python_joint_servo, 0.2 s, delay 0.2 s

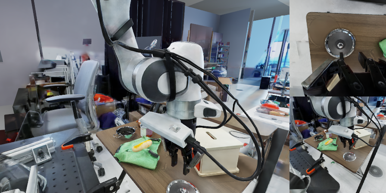R joints -26 36 11 -120 -15 157 -13, 561 -132 79, 3 0 -100, -17 99 0, 36. Camera 284 -402 387, 48 84 -24, 87 -50 0
arm.servo_j([-0.453, 0.625, 0.189, -2.101, -0.267, 2.744, -0.221])
arm.gripper.move(0.036)

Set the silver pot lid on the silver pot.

arm.servo_j([-0.487, 0.630, 0.196, -2.074, -0.254, 2.695, -0.265])
